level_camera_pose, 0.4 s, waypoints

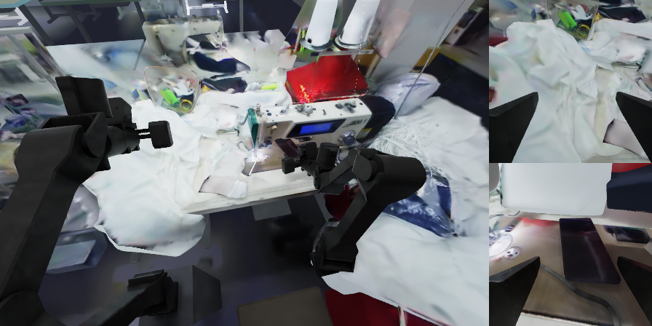R 211 588 479, -30 42 86, 94 0 33, 86. L -276 348 342, -13 66 74, 99 0 17, 86. Camera 624, 0 81 59, 100 0 0
R553647370470542586594500533086 L431587335487566574599500517086

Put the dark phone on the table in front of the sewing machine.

R556647370473540587596500530086
